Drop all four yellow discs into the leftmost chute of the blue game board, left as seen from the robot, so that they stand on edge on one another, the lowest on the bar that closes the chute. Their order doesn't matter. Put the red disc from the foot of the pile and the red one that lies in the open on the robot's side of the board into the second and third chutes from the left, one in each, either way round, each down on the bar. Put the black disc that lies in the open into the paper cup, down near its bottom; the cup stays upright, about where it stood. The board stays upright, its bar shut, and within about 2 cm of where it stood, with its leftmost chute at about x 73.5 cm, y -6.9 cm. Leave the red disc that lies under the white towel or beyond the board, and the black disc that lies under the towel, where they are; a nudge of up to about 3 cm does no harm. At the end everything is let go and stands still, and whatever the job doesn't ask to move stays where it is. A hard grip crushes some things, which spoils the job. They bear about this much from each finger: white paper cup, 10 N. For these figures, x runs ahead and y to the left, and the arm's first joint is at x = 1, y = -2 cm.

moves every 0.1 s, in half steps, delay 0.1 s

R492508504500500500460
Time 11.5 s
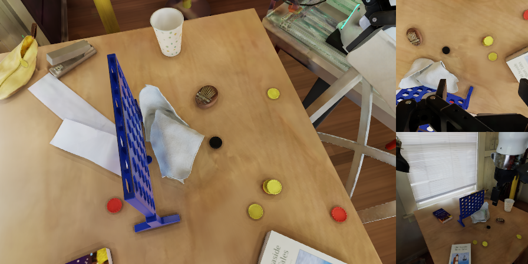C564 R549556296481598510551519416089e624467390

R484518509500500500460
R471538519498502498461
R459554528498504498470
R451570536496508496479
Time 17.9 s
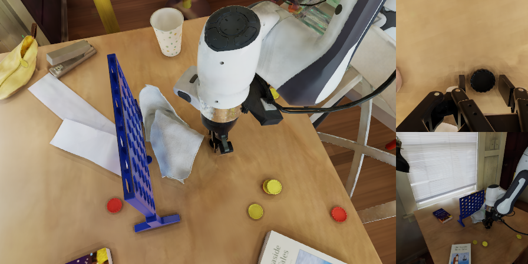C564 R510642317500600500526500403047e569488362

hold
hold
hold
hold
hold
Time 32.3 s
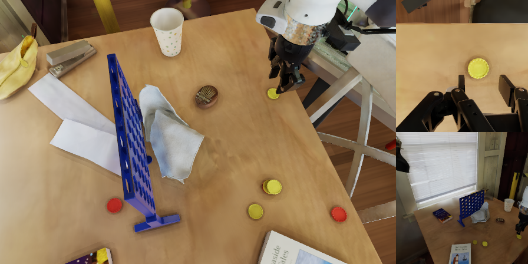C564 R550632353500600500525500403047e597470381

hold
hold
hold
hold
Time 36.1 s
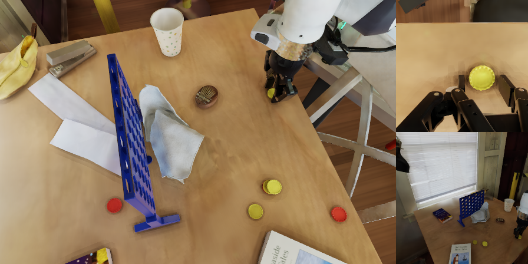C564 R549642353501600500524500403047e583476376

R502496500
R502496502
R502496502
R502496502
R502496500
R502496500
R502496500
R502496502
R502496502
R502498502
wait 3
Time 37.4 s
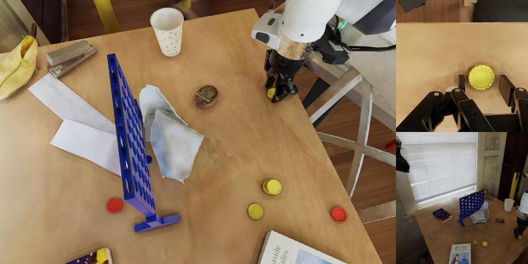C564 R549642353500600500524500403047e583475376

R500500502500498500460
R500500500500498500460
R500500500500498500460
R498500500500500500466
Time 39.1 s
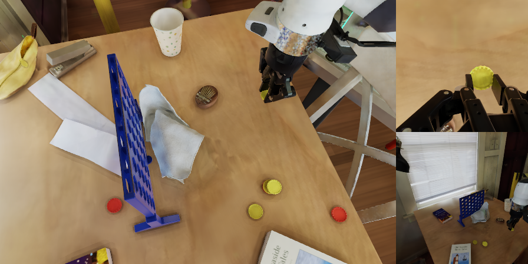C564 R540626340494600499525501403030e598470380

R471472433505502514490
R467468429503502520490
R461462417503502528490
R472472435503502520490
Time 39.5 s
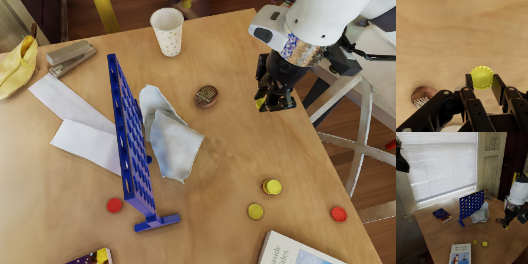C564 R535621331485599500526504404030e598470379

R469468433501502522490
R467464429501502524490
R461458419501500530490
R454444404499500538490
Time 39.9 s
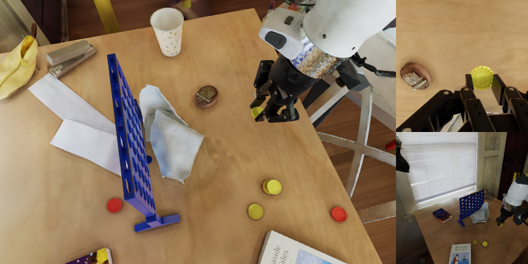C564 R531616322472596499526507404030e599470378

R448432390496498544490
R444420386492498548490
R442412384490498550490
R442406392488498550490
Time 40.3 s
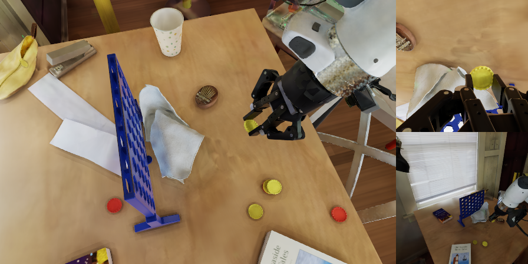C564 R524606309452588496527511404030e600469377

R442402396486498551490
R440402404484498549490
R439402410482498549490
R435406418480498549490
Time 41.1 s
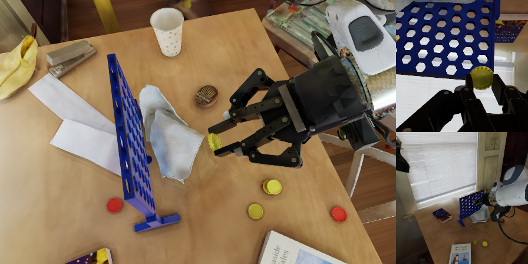C564 R504576288415549483525509404030e603469375

R410472441475498537490
R426494447481498527490
R428516449485498519490
R430528455488500512490
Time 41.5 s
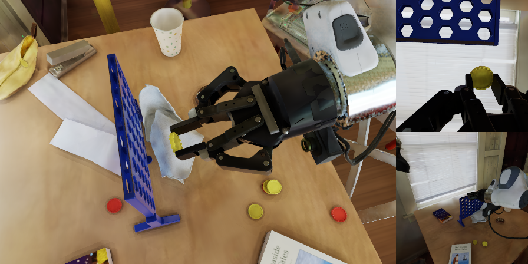C564 R492567283407528477525504403030e598471372

R432532460488500508490
R437534464490500506490
R445532468492500504490
R455534472
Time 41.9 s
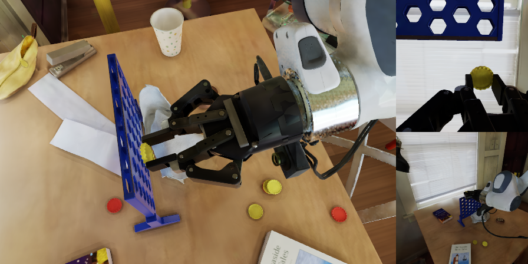C564 R484568280405521476525502403030e591474369

R463534473
R469534477
R471532479
R473532481
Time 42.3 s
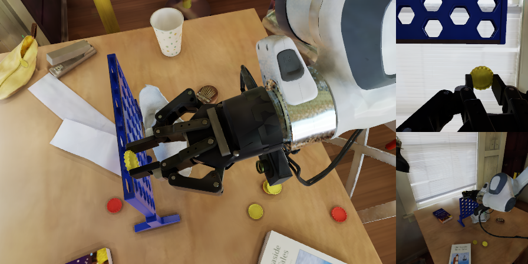C564 R479569278405519475525501403030e586476367

R473532481
R477532481
R481530483
R487528484
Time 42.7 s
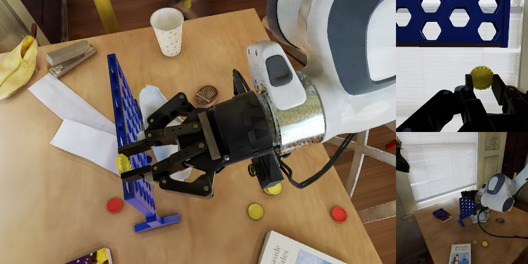C564 R477570278405519476525501403030e584477366

R489526486
R491524486
R492522488
R494516490
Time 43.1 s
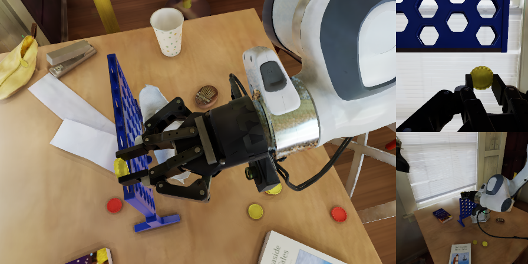C564 R476572277405520476525500403030e583479365

R498508494
hold
R502496500
R504494502
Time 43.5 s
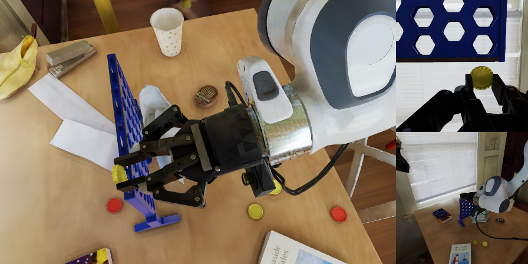C564 R475574276405520476525500403030e581480364

R504494502
R504496502
R502496504
R502496504
R502496504
R502496504
R504496504
R504496504
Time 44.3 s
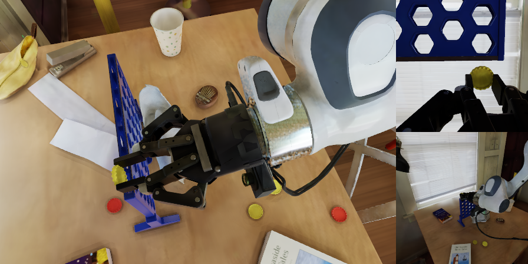C564 R475574275405520475525499403030e581480364

R504498504
R504500504
R504502504
R502502502
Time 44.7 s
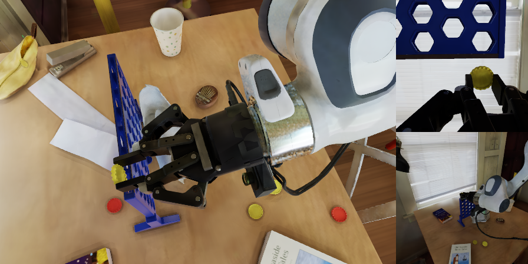C564 R475574276405520475525500403030e581480364

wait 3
R498508498
R498512496
R498514496
R496516496
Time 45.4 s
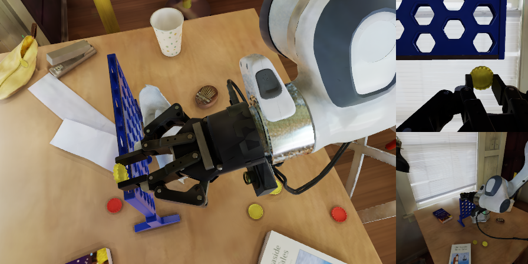C564 R475574276405520475525500403030e581479364

R496516494
R494516494
R494516494
R492516492
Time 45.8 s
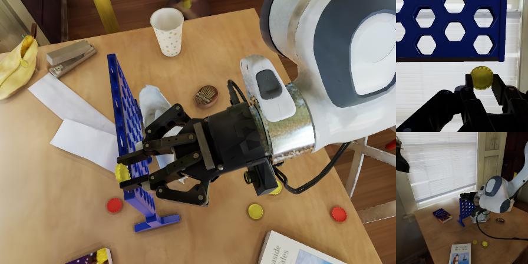C564 R476575276405521475525500403030e581480364

R492514492
R490514492
R490514492
R492514492
R492514492e478512499
R494516492e478512499
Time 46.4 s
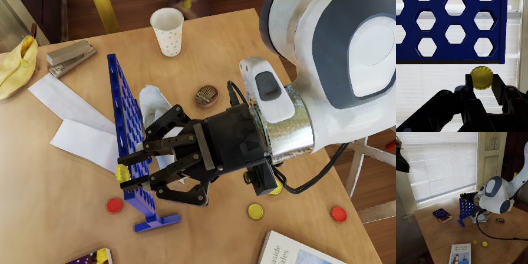C564 R476575276405521475525500403030e581480364

R498516494
R498516496
R498514494
R496512494
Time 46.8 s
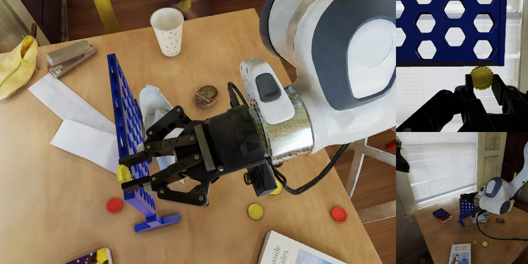C564 R476576276405520475525500403030e580480364

R494512494
R494512494
R494512494
R496512494
R496512494
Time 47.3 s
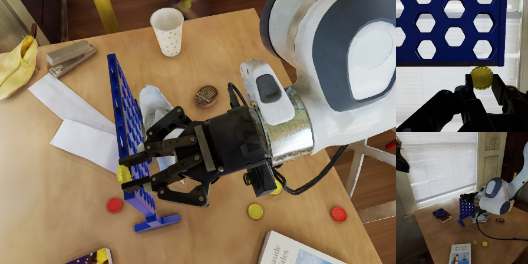C564 R476576276405520476525500403030e580480364

R496512494
R496510496
R498510496
R498502496
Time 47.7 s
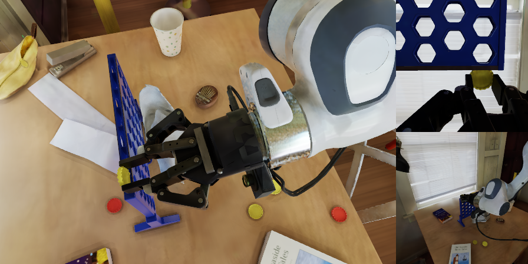C564 R476578276405520476525500403030e579481364

R498492496
R500492498
R500492498
R500492500
R500494500
R500494502
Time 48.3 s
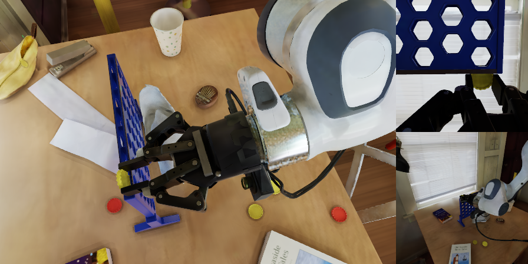C564 R475578275405520476525500403030e578482364

R500496502
R502496502
R502496504
R502496504
R502496504
R502498504
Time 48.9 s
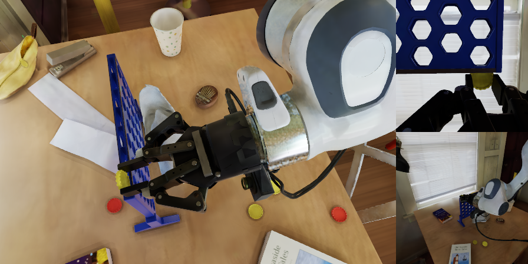C564 R475578275405520475525499403030e578481364

R502498504
R502500504
R502500504
R502502504
R502502504502500500517
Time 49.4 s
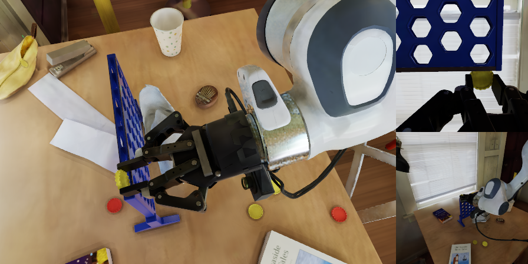C564 R475577275405520475525499403030e578481364

R500500504502500500517
R500500502500500500517
R500500502500500500510
R514498503
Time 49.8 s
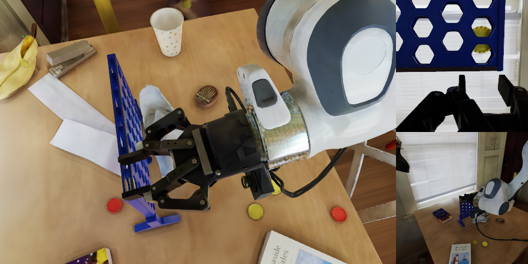C564 R475577275405520475525500403046e578481364

R528494507
R554492510500502498500
R578490511500502496500
R598496508499506480500
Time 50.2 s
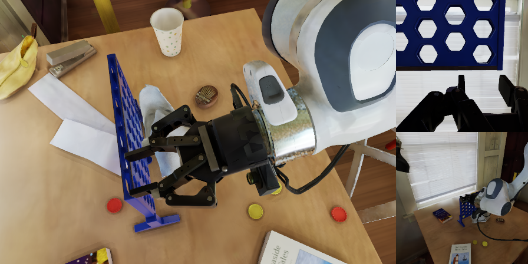C564 R478578277405521475525500403047e581480365

R606504508499510468500
R582500507501510472500
R576506505503510468500
R574518503503512462500
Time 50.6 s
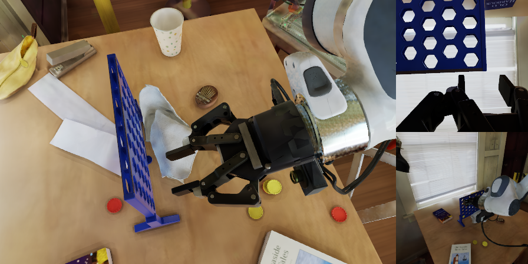C564 R492579277408534479521496402047e588475367

R580534501502514454500
R582540497502514450500
R582548495504514448500
R578554495504514448500
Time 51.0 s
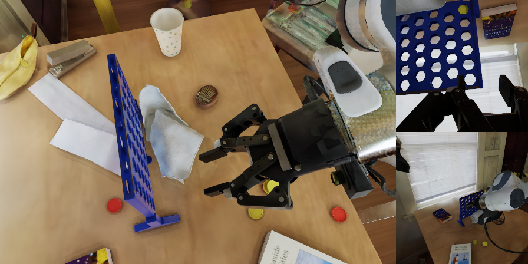C564 R503583278418555485513493401047e593473369

R572560495504514448500
R568568495504514446500
R564576496504512446500
R558584494504512444500
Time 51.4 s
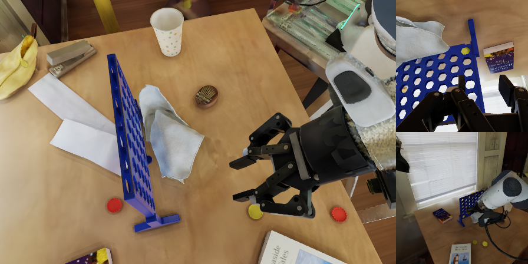C564 R515591278434575491503492400047e593473369

R554592492502512444500
R550598488502512442500
R541602484502512442500
R537602479502512440500
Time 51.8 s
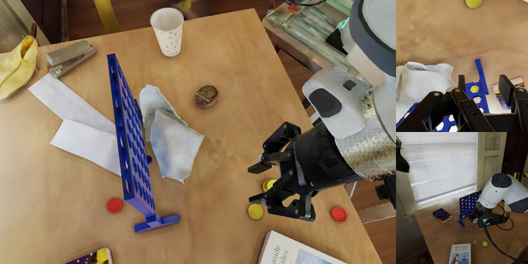C564 R523602279456590496494493400047e589475368

R531606477502514440500
R527606475502514440500
R517582477502510454500
R515576477503506464500
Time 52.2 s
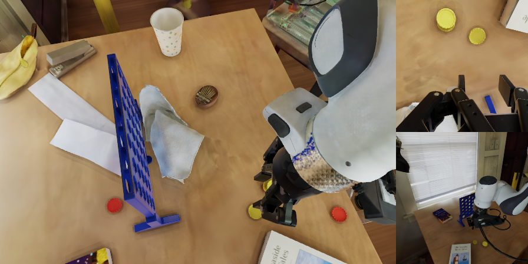C564 R527615279480598498486495401047e578480366

R513568479503504470500
R515564483503504474500
R515558485503504476500
R513550485503504478500
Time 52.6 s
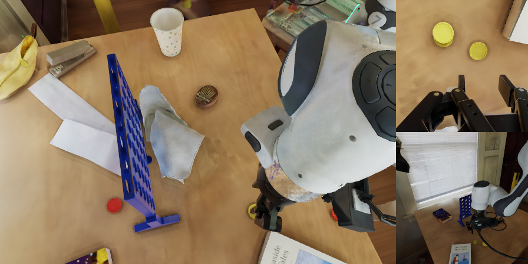C564 R528623278492600498483497402047e570486365

R512536488505502482500
R510530488505502486500
R510528488504500490500
R512528490504500490500
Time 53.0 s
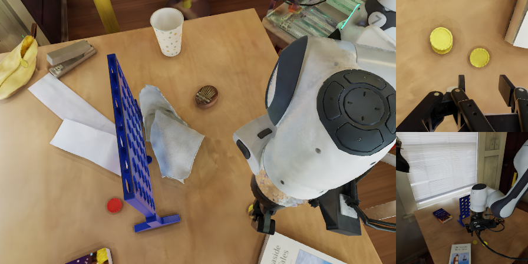C564 R528628278496600498482498402047e566490364

R510530492504500492500
R508532492504500492500
R506530492504500494500
R504524490504500494500
